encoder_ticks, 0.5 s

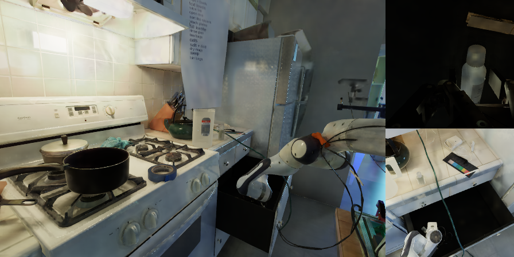R joints -43 99 13 -54 15 159 -83, 569 -350 -447, 28 15 -95, -42 91 2, 48. Camera 262 658 328, 54 -81 -21, -83 -56 5
1561,3173,2194,1432,2220,3855,1102,48

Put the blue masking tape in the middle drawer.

1554,3150,2195,1399,2222,3865,1099,47
